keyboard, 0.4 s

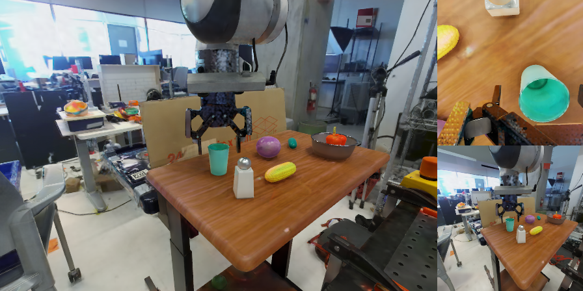R 1 186 469, 2 100 -2, -100 2 -9, 84. Camera 238, 0 34 94, 100 0 0

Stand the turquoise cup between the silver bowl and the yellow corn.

> x43
